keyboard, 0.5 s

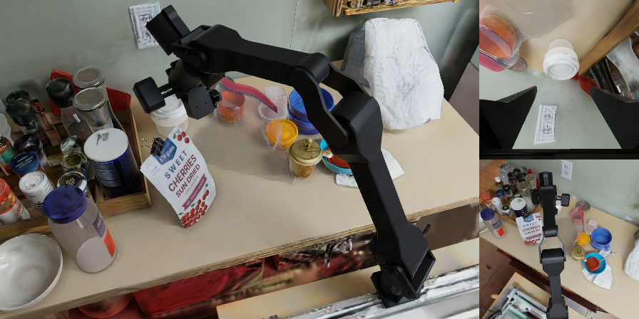R -145 557 658, -38 77 52, -80 1 -60, 86. Camera 712, 0 77 64, 100 0 0

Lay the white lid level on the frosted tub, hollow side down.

esc
